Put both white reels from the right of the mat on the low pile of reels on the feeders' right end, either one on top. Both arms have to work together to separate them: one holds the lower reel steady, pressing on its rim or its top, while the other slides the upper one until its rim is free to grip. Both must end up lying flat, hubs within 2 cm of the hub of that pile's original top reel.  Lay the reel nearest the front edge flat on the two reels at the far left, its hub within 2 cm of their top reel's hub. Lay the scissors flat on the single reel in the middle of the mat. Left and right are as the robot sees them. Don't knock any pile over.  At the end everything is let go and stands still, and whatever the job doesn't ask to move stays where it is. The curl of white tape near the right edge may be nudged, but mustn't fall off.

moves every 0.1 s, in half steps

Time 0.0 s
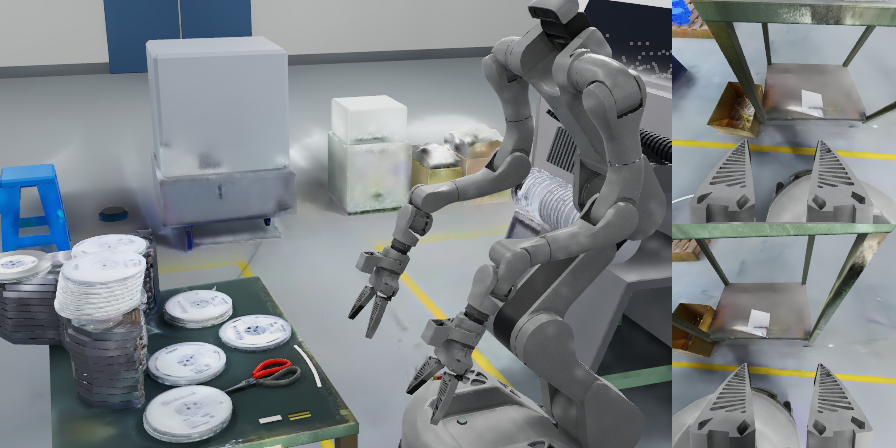C520 R516763756456588482466502594118e627656788 L551761653455588485466499594119e663656679 E500536

L495498496e497500497 E503498
L477486486499496502500e487500487
L455470470499492504500e475502474
L437454457498490506500e462500464
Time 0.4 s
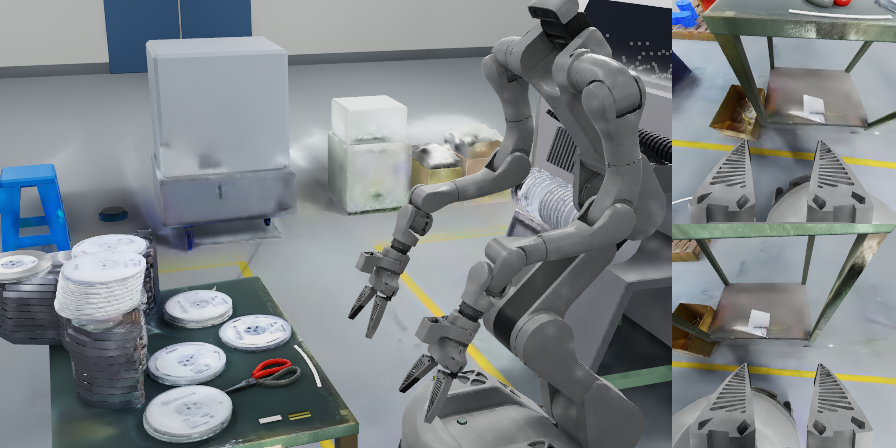C520 R516763756456588482466502594118e627656788 L545757649453587482462498592119e660656676 E500536

L425440449497488508500e452498454
L418430444495488507500e447494446
L417420442496490505500e438490441
L419412440497492503500e435484437
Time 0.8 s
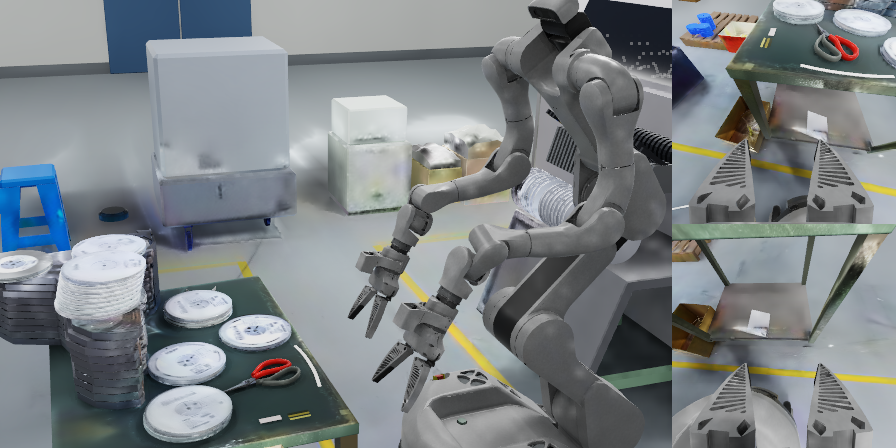C520 R516763756456588482466502594118e627656788 L529743639452585477454497589119e650654666 E500536

L423406442495492502500e437478438
L430404446495494502500e440474441
L440406452495496502500e447472446
L452414456494498500500e453472452
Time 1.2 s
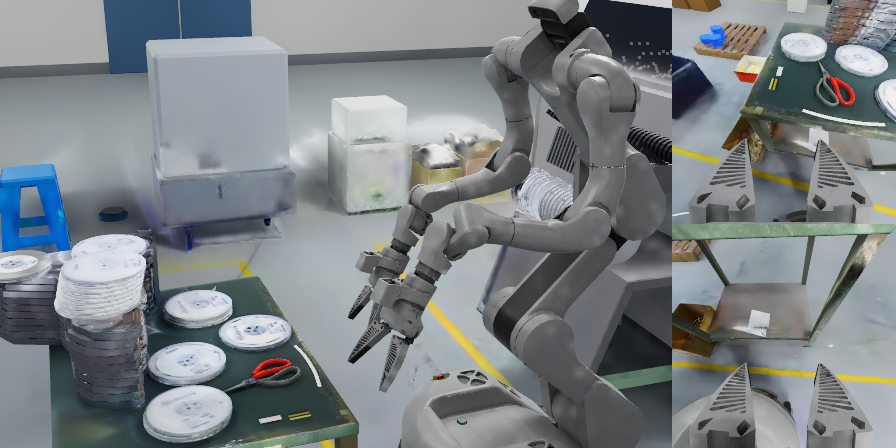C520 R516763756456588482466502594118e627656788 L517725630452583473450499587119e639650655 E500536

L464426464494500500500e461474461
L473442474e473480469
L484464484e483486481
L492484493e492494493
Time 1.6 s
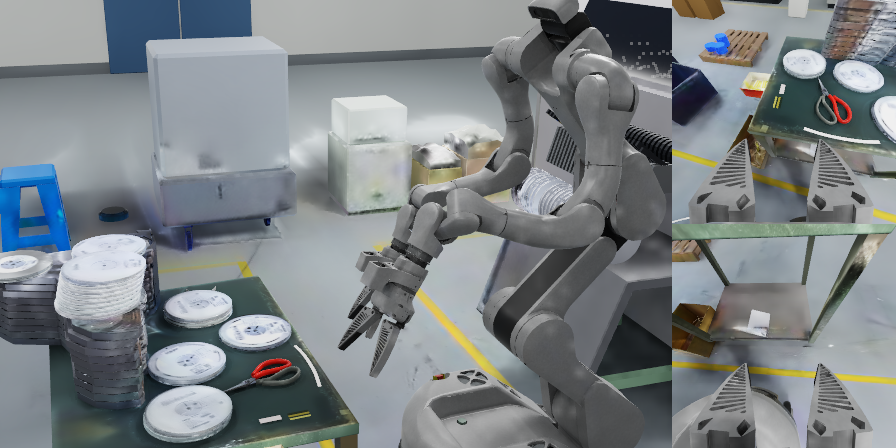C520 R516763756456588482466502594118e627656788 L512715626451583471450501587119e634646650 E500536

hold
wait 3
R489496496501498503500e496500501
R458480486502494511500e487502500
R413454470505486523500e475504500
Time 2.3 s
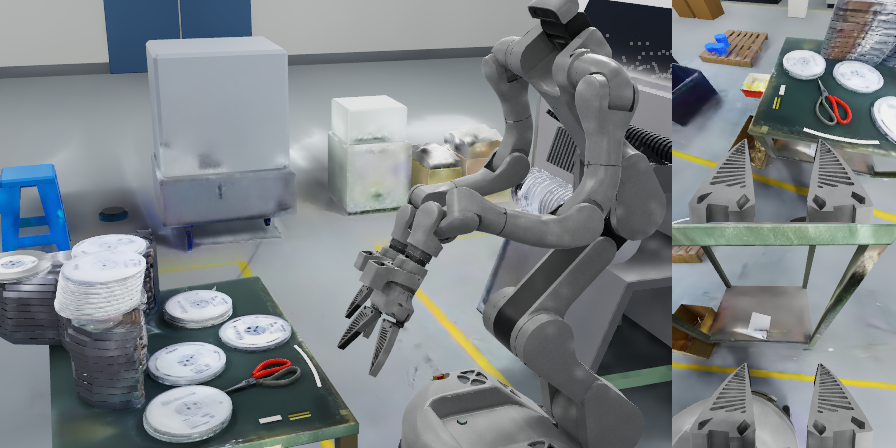C520 R512760754452586481463500593118e625656788 L512715626451583471450501587119e633646650 E500536

R370424453508480537500e460506501
R340392430509472548500e448506503
R322360409513466555500e435506503
R320328383514458564500e425504504
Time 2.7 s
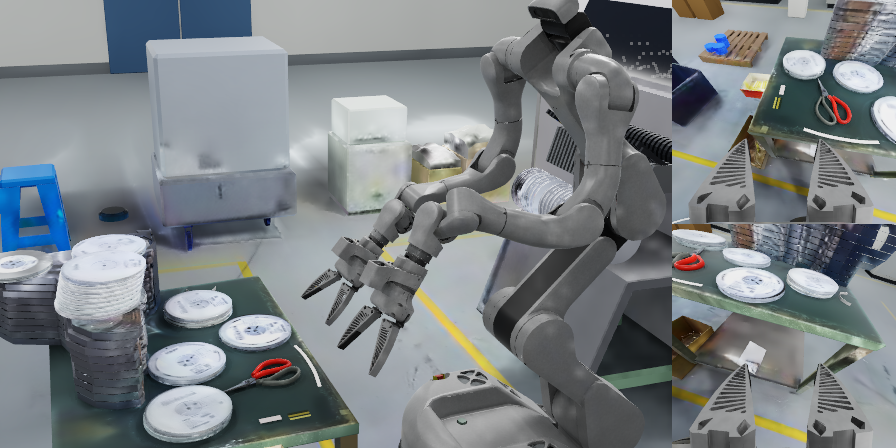C520 R482738737431568475448477582118e615657789 L512715626451583471450501587119e633646650 E500536

R333298358516450571500e420500506
R362282336519444574500e413496508
R403276316523438576500e406490510
R448286307526434577500e402484513
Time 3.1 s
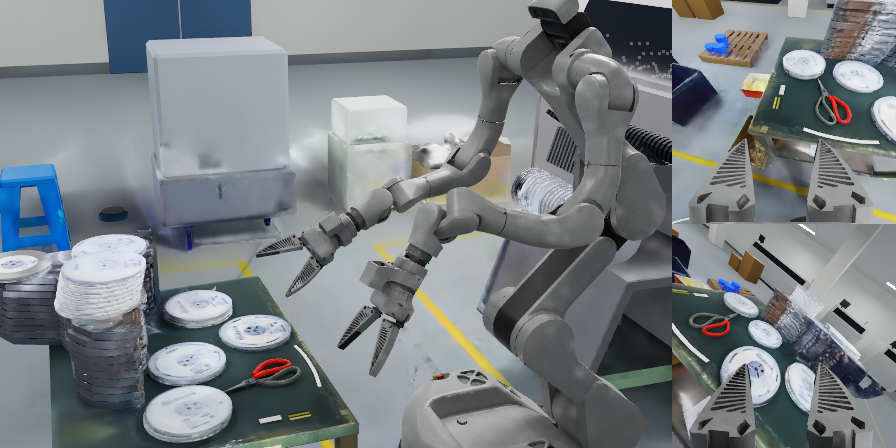C520 R460697702420533449441437551118e599656790 L512715626451583471450501587119e633646650 E500536

R497312306531430576500e402478515
R541358320537428572500e404472515
R573410345542428568500e407468519
R590466381549430561500e411462520
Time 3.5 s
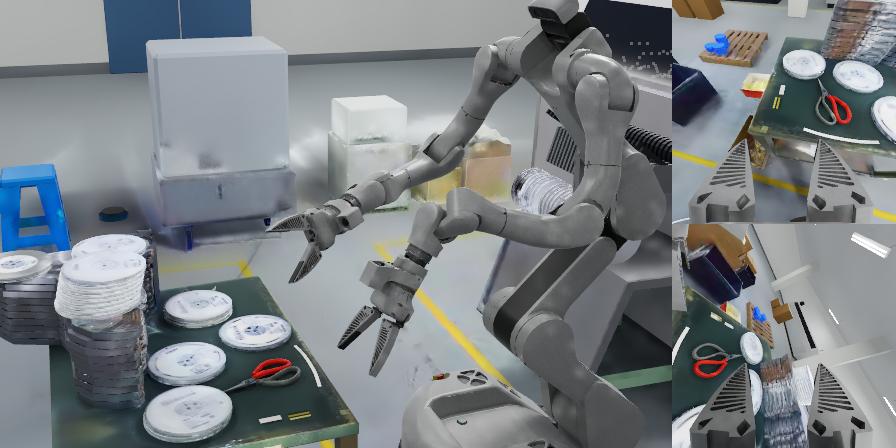C520 R472674667445517419466406503118e581651794 L512715626451583471450501587119e633646650 E500536

R593520422554434557500e414458521
R581562469557440549500e422456524
R563590513557446543500e429454522
R540602550555452536500e437456523
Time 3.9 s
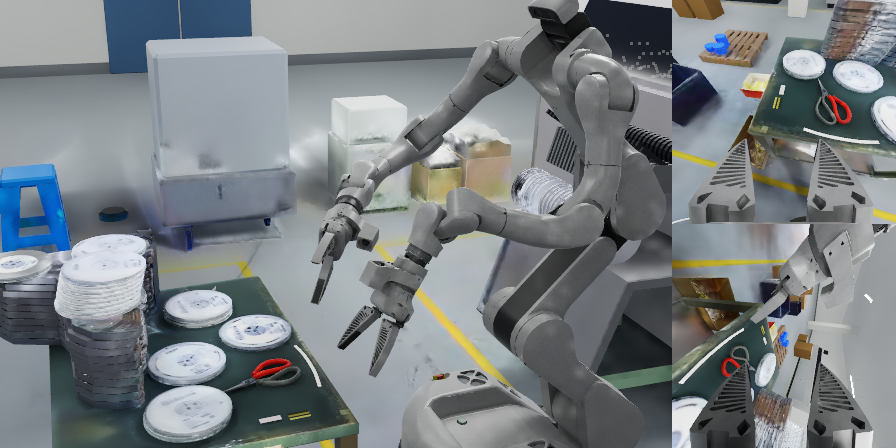C520 R490689662474538411507409459118e567643798 L512715626451583471450501587119e633646650 E500536

R521606575553460529500e447458520
R502596587549470523500e456462518
R491578586540478518500e467468516
R485554573529484514500e476476513
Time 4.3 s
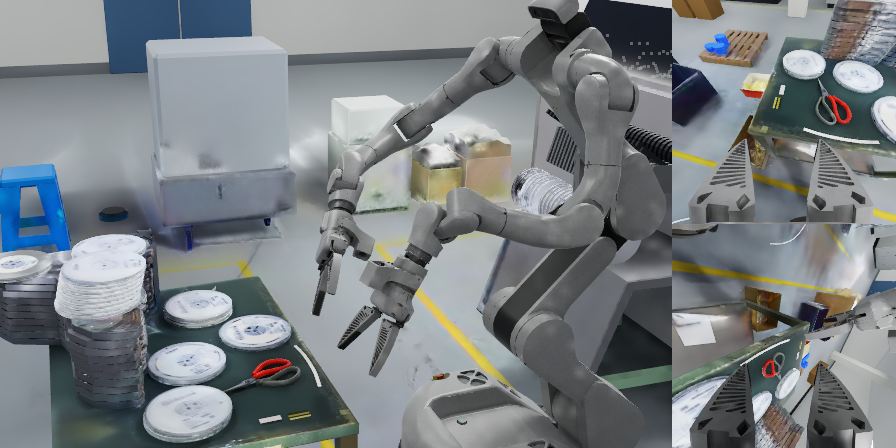C520 R492708677484562423530428437118e559636801 L512715626451583471450501587119e633646650 E500536

R487532549518490508500e485486507
R492512523508496503500e492494504
R495504507
R497504503
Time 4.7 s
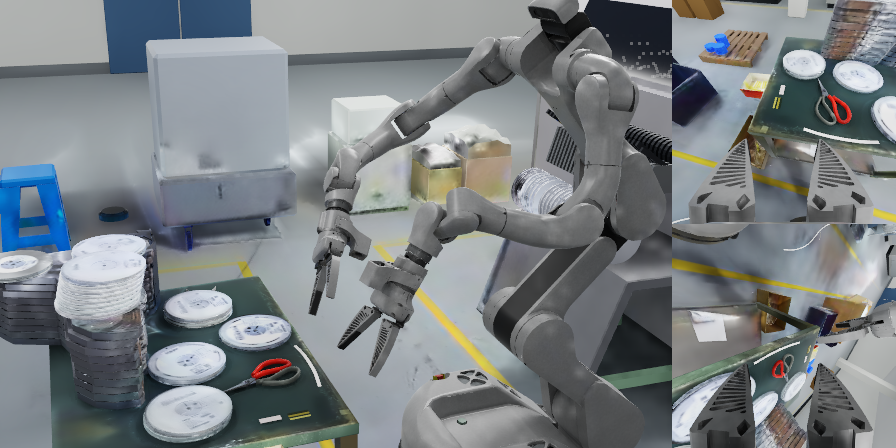C520 R491710682485565426533433434118e558635802 L512715626451583471450501587119e633646650 E500536

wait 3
B504497501
B508494502
B512491503
B515488504
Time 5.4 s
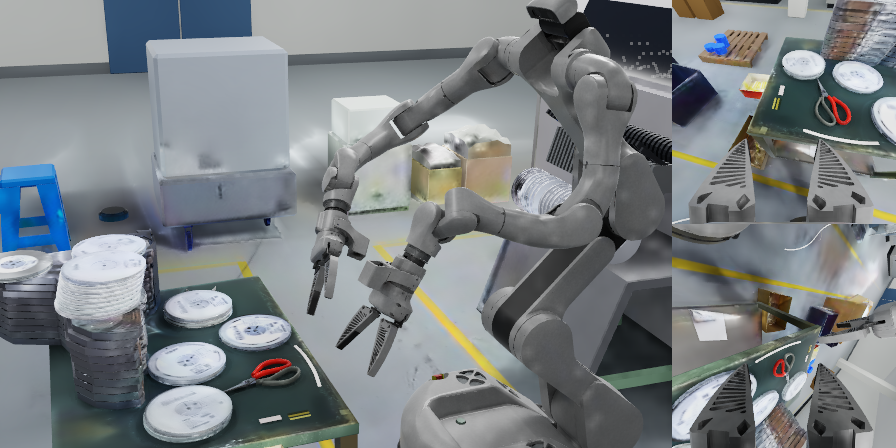C520 R490710682485565426533433434118e556635802 L511715626451583471450501587119e632646650 E500536

B516486504
B517486504
B517485504
B517485504
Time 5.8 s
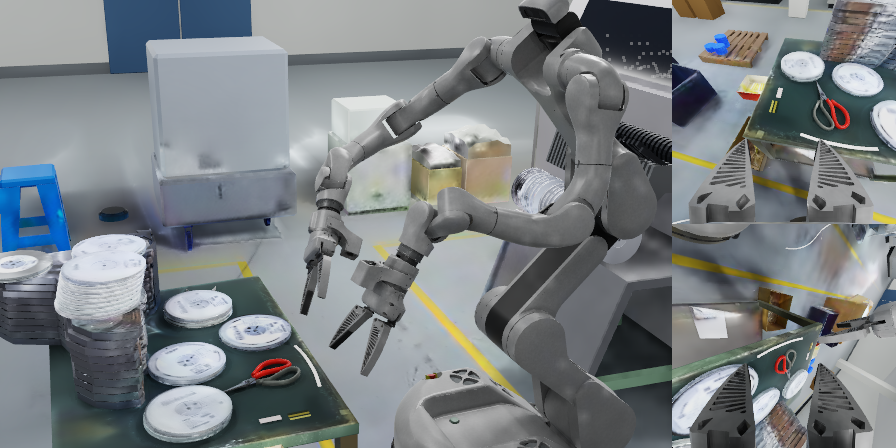C520 R486710682485565426534433434118e551635803 L507715626452583471450501586119e628646651 E500536

B517485504
B517485504
B518486504
B518486504
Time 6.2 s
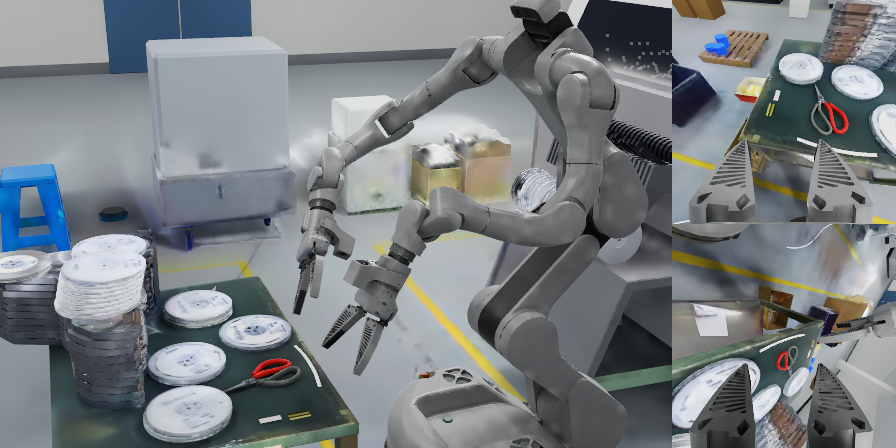C520 R481710683486565426534433434118e546635804 L503715627452583471449501586119e624646653 E500536

B518486505
B517485505
B517485505
B517485504
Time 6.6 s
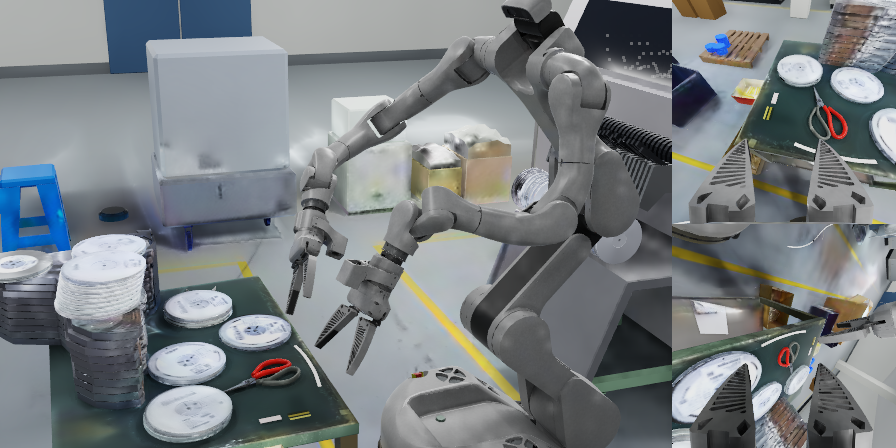C520 R477710683486565426535433435118e541635804 L500715627452583470448501586119e621646654 E500536

B517485504
B517486504
B517486504
B517486504
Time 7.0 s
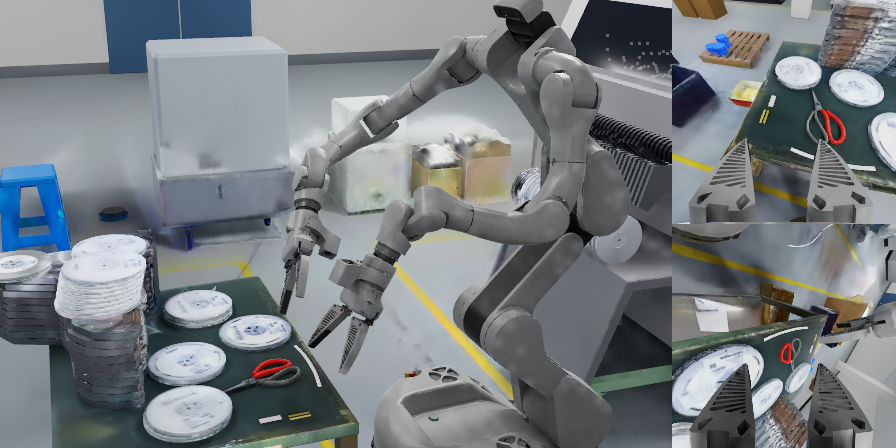C520 R473711683487565425536433435118e535635805 L496715628452583470447501585119e616646655 E500536

B517485504
B517485504
B517485504
B517485504
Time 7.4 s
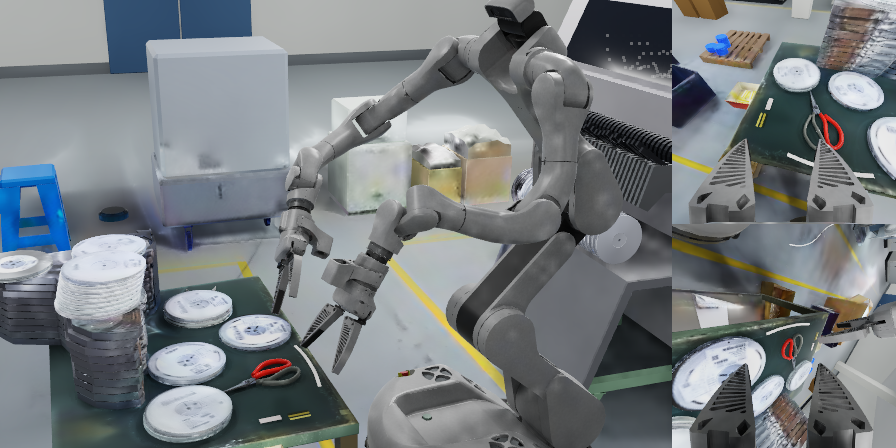C520 R468711683488565425536433435118e530635806 L492715628453583469447501585119e612646657 E500536

B517485505
B517485505
B517485504
B518486504
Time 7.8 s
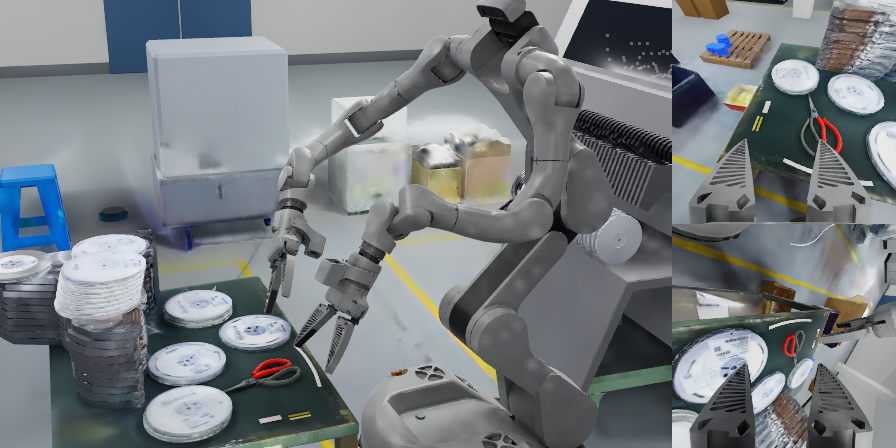C520 R464711683488565425537433436118e525635806 L488715628453583469446501584119e608646658 E500536

B518486504
B518486504
B517485504
B517485504
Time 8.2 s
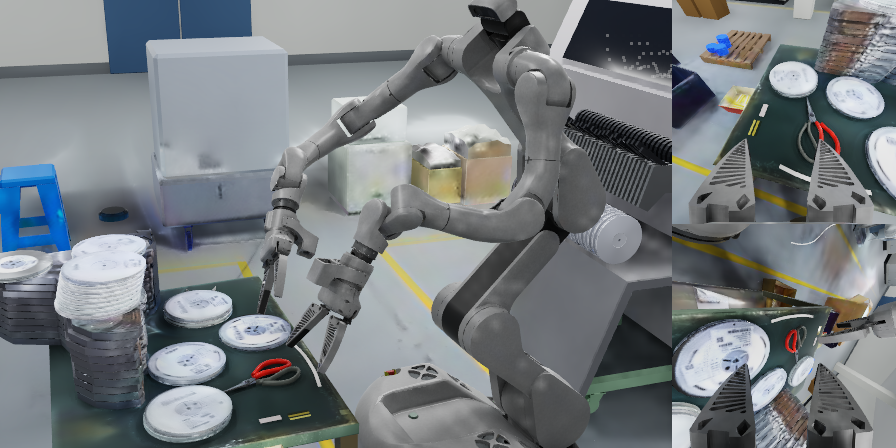C520 R460711683489565425537433436118e519635807 L484715628453583469445501584119e604646659 E500536

B517485504
B517485504
B517485505
B517485505
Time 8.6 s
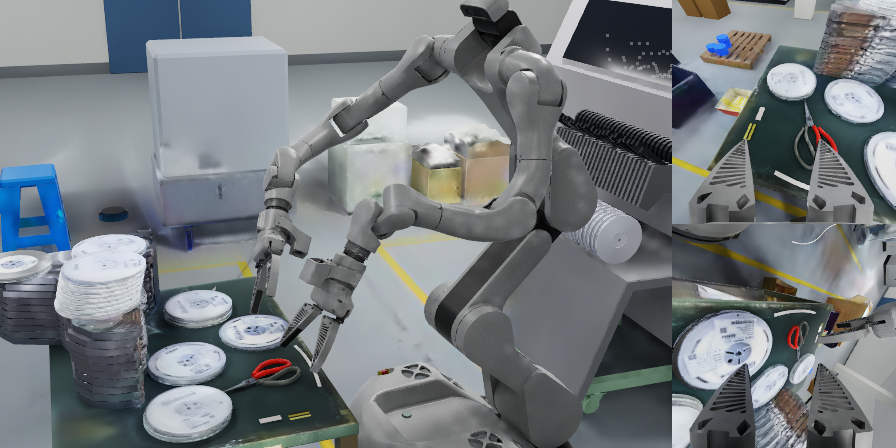C520 R455711683490565425538433436118e514635808 L480715629453583468445501583119e600646661 E500536

B517485505
B517485504
B517486504
B517486504
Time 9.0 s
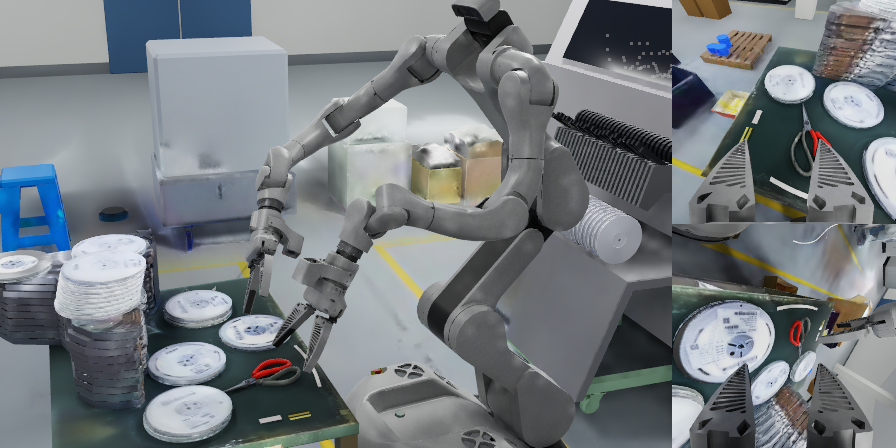C520 R451711683490565425538433436118e508635808 L477715629454583468444501583119e596646662 E500536

B517486504
B517485504
B517485504
B517485504
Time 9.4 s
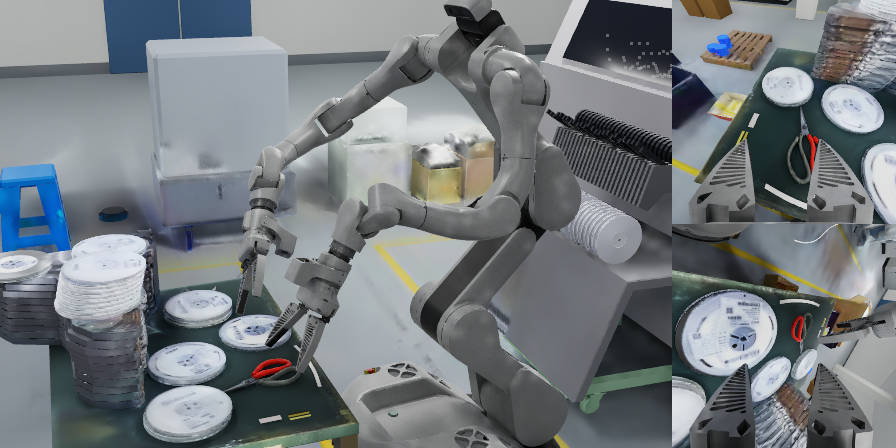C520 R447711683491565425539433437118e503635809 L473715629454583467443501582119e592646663 E500536

B517485504
B517485504
B517485505
B517485505
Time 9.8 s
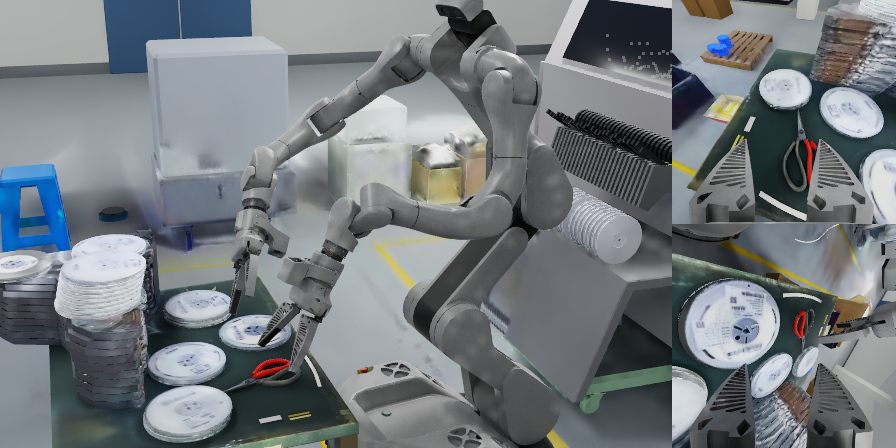C520 R443711683491565425539433437118e498635809 L469715629454583467443501582119e588646664 E500536

B517485504
B517486504
B517486504
B517486504
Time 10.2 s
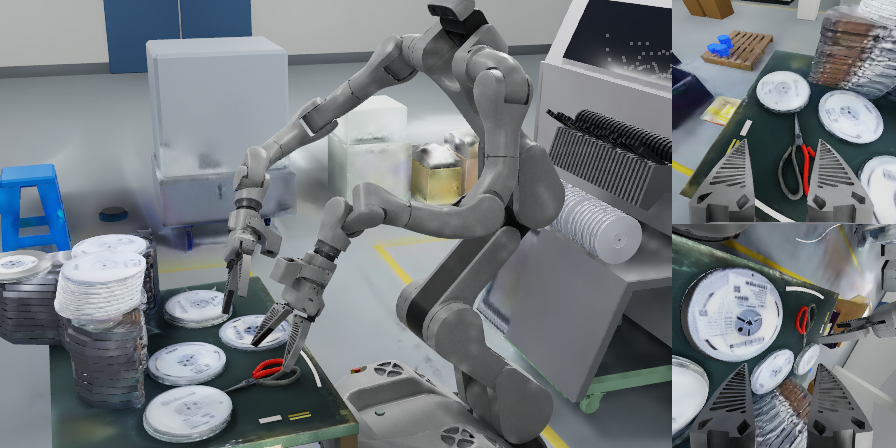C520 R438711683492565425540433437118e492635809 L465715630455583467442501581119e583646666 E500536

B517485504
B517485504
B517485505
B517485504
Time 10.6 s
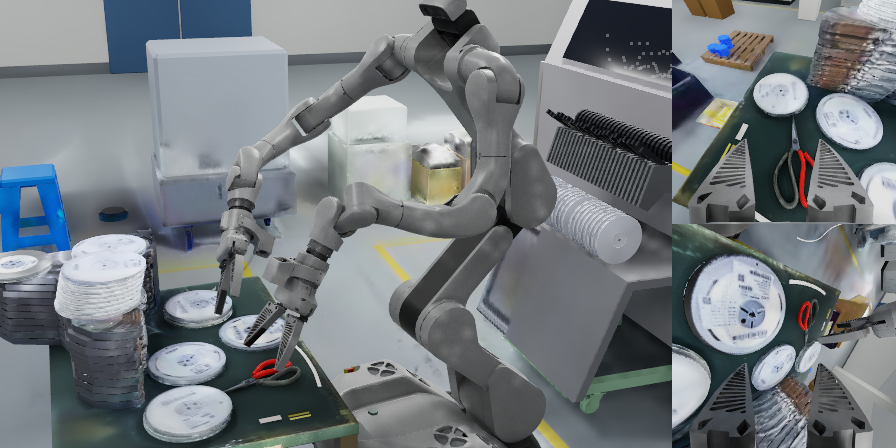C520 R434711683493565425540433438118e487635810 L461715630455583466441501581119e579646667 E500536

B517485504
B517485504
B517485504
B517485505
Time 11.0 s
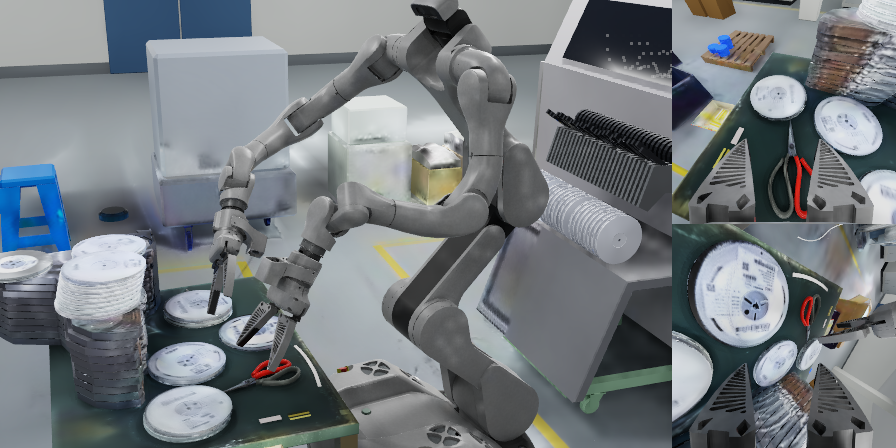C520 R430711683493565425541433438118e482635810 L457715630455583466440501580119e575646668 E500536

B517485505
B517486504
B517486504
B513489503
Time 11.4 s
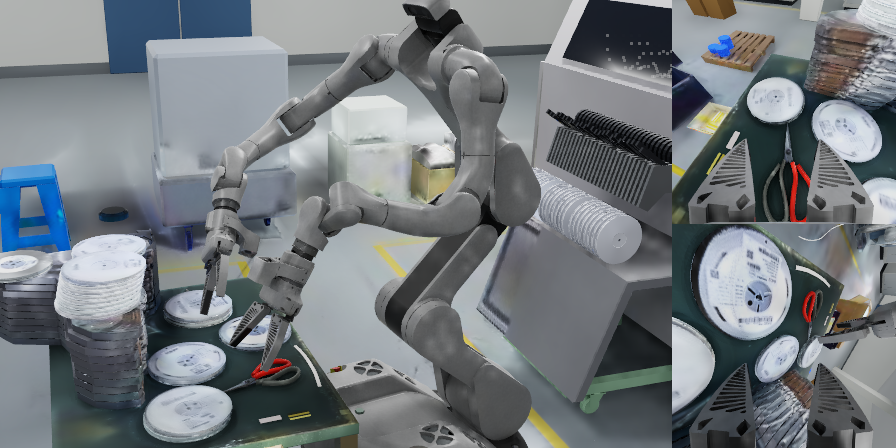C520 R425711683494565425541433439118e477635810 L453715630455583466440501580119e571646669 E500536

B509491502
B506494501
B503496501
hold
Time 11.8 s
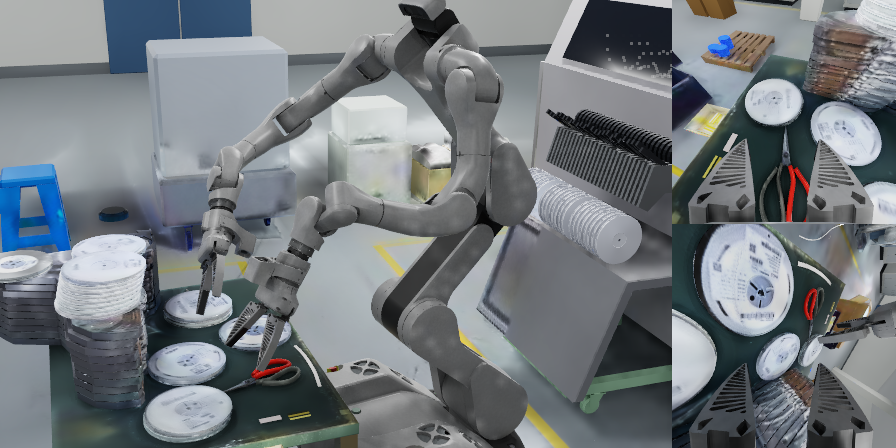C520 R424711683494565425542433439118e474635810 L452715630455583465440501580119e569646669 E500536

hold
hold
R500510500504500502460 L502510501500498500460
R503520499510498503460 L503518504500498500460
R501524498512498504460 L502522505498500499460
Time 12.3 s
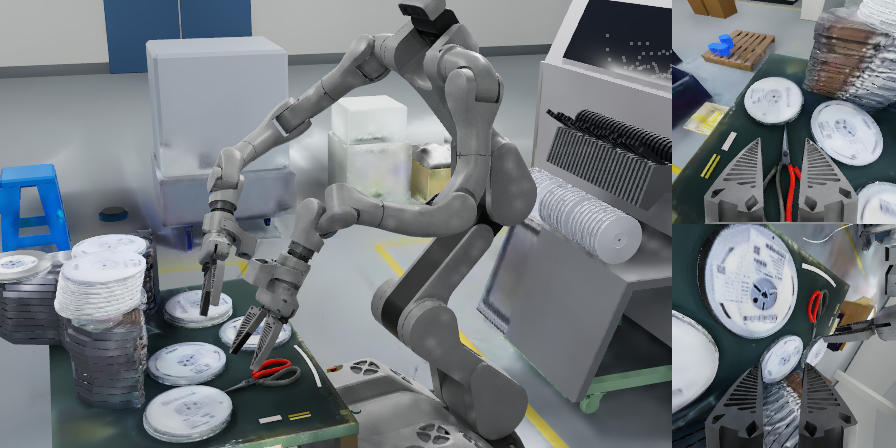C520 R424713683494568427543436436070e474635808 L452717631456583465439501579070e569646669 E500536

R500520496510498503460 L503524504498500499464
R502522496510496503460 L504524502500498500473
R502522496512496504460 L504524502500498500494
R499522497511498505474 L503522504
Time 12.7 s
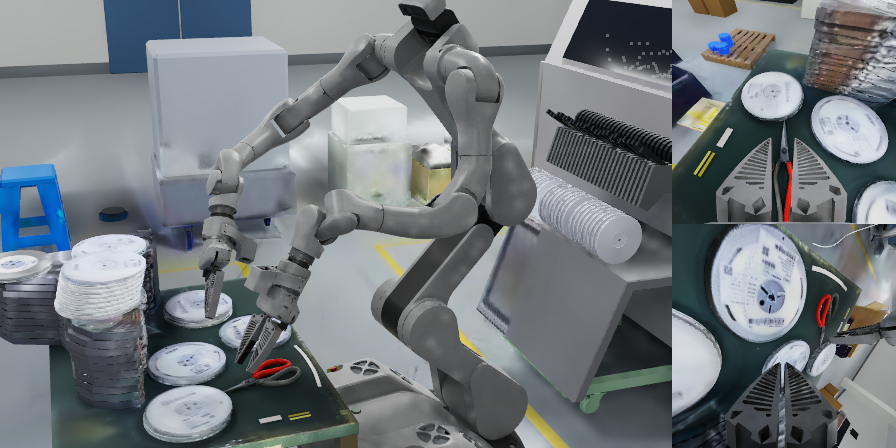C520 R425717682494573432545441433005e473634804 L452720632456583465439501579036e570647670 E500536

R502522496511498505495 L503522504
R501524498510498503500 L504524502
R500522496510496503500 L504524502
R502522496512496504500 L503524499
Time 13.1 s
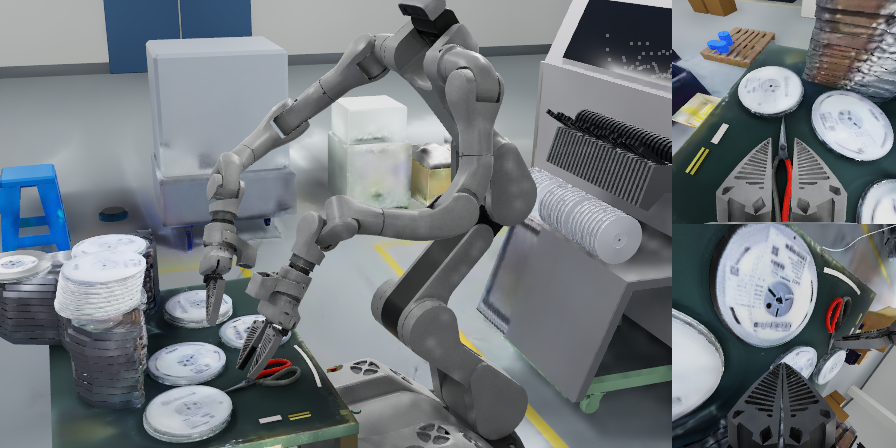C520 R425723682494578438548448430000e473633799 L453725633456583465439501579036e571647670 E500536

R502520496512498504500 L503522499
R502520496508498502500 L502522496
R501522498 L502522496
R501522498 L502518496
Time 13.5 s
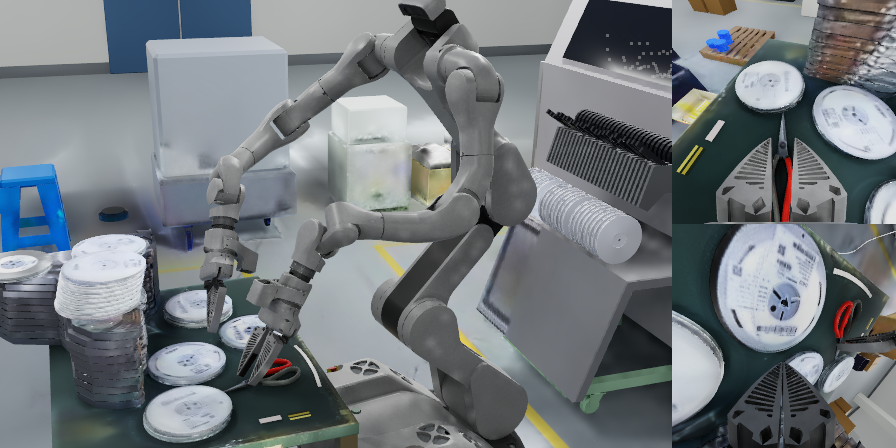C520 R426727682494581442550452428000e474633794 L453729633456583465439501579036e571647670 E500536

R502524501 L500512496
R500522500 L500506496497498501463
R500522500 L499502497497500501463
R502520501 L500502500500500500482
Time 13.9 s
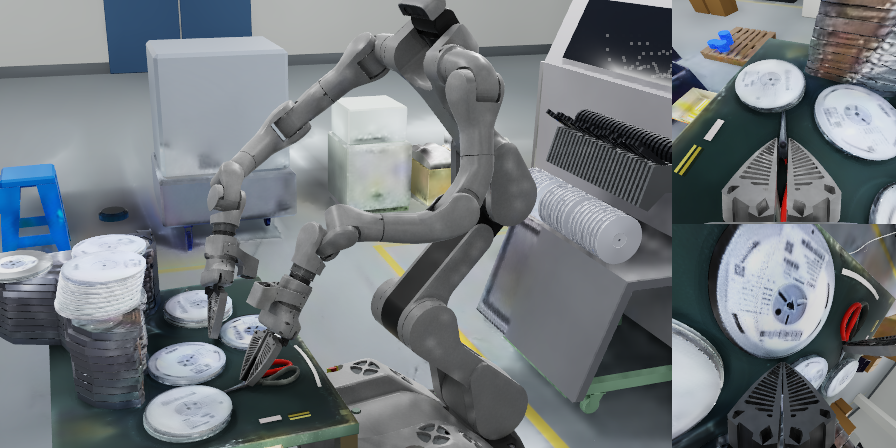C520 R426731682494581442550452428000e475633793 L453731633456583464438501579016e571647670 E500536

R502514501 L501500498500500500485
R505510503 L501500498500500500485
R510508507 L501500498500500500485
R514508512 L505498507
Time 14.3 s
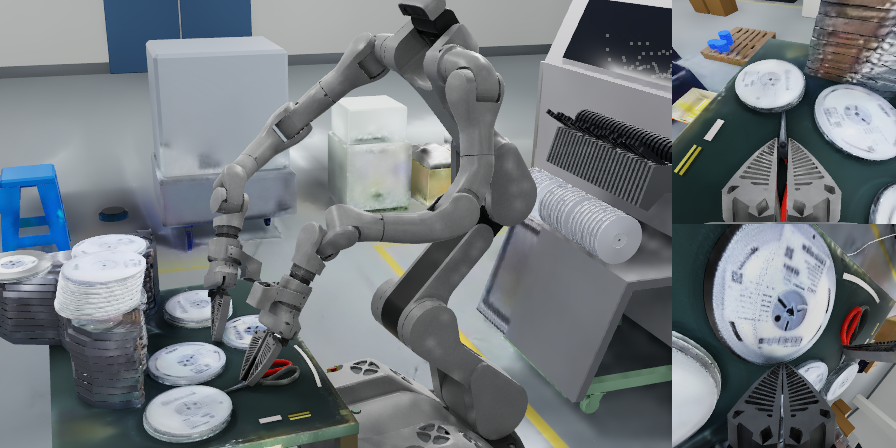C520 R428732682494581441550452428000e476634794 L453730633456583464438501579016e571647671 E500536

R514508516 L511496514
R521506517 L513490515
R525506517 L509486513
R524506514 L502482510
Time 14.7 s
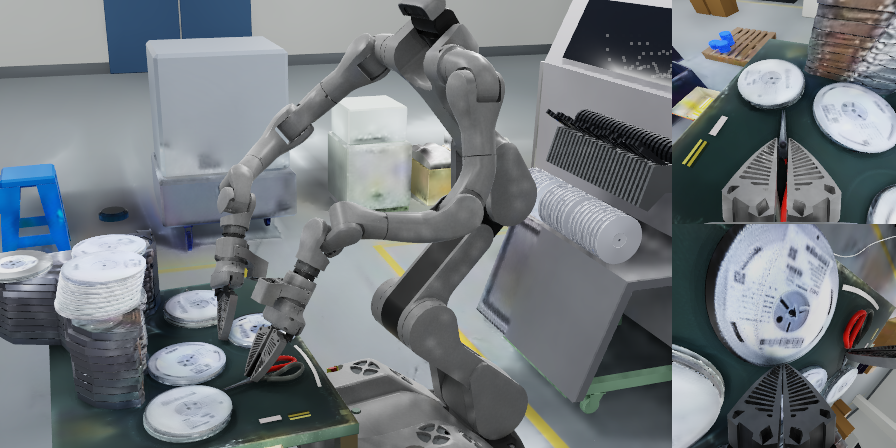C520 R432733684494581442551452428000e477636799 L455729635456583464438502579016e573648672 E500536

R522504513 L499478506
R524504514 L498474504
R524502514 L496474503
R524502514 L493476505
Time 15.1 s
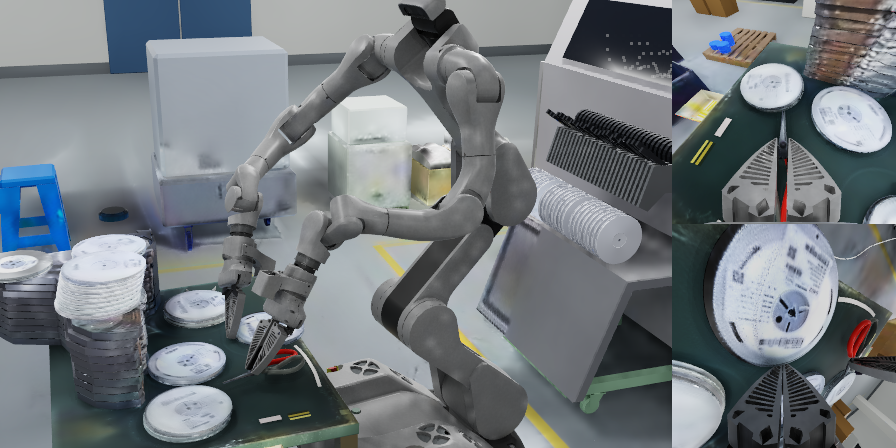C520 R437733687494581442551452428000e478638804 L456725635457583464438502579016e573649672 E500536

R522502513 L490476506
R522504513 L485476508
R522502513 L481478511
R510496507 L479478512
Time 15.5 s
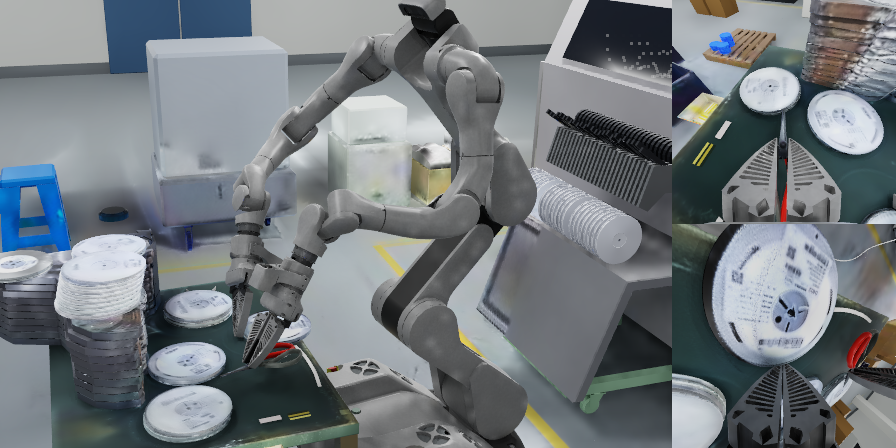C520 R441733688494581442551452428000e479639807 L454721636457583464438502579016e571649673 E500536

R496492498 L479478510
R489486495 L479478510
R488480492 L479478510
R494478495 L479476510
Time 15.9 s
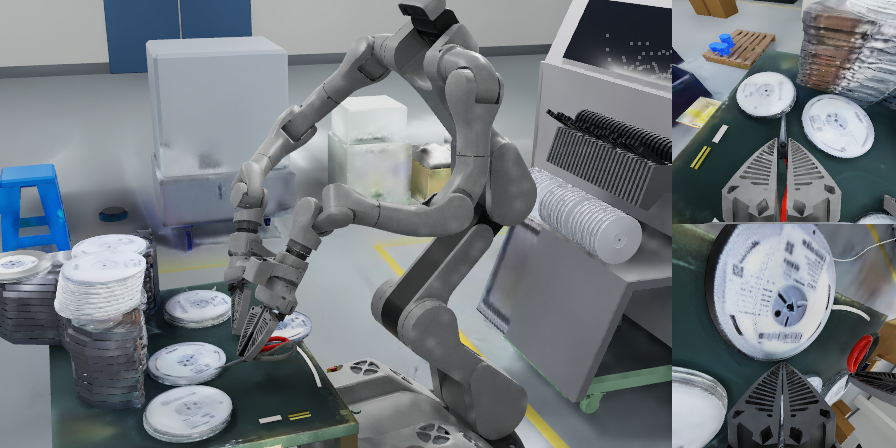C520 R439731688494581442550452428000e479639807 L451718638457583464438502579016e568649674 E500536

R497476496 L479476510e480504517
R498482499 L486484506e486506515
R497488501 L490492506
R497490501 L495496502
